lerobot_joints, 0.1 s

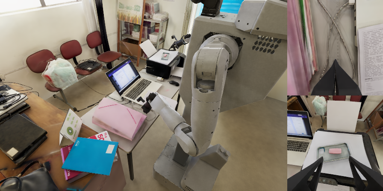R joints 33 -69 -21 93 -60 -26 16, 539 -625 293, 76 13 -64, 18 -98 0, 71. L joints -14 13 -28 -105 53 52 -53, 391 81 25, 37 0 -93, 1 -100 0, 0. Camera -76 785 939, 42 -62 -66, -82 -57 1
{"right_j1.pos": 33.2, "right_j2.pos": -68.7, "right_j3.pos": -21.3, "right_j4.pos": 93.0, "right_j5.pos": -60.3, "right_j6.pos": -26.2, "right_j7.pos": 16.1, "right_grip.pos": 79, "left_j1.pos": -13.7, "left_j2.pos": 13.0, "left_j3.pos": -27.5, "left_j4.pos": -105.0, "left_j5.pos": 52.9, "left_j6.pos": 51.9, "left_j7.pos": -53.3, "left_grip.pos": 0}

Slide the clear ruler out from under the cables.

{"right_j1.pos": 33.2, "right_j2.pos": -68.7, "right_j3.pos": -21.3, "right_j4.pos": 93.0, "right_j5.pos": -60.3, "right_j6.pos": -26.2, "right_j7.pos": 16.1, "right_grip.pos": 80, "left_j1.pos": -12.9, "left_j2.pos": 13.2, "left_j3.pos": -27.7, "left_j4.pos": -103.5, "left_j5.pos": 52.5, "left_j6.pos": 51.1, "left_j7.pos": -52.4, "left_grip.pos": 0}
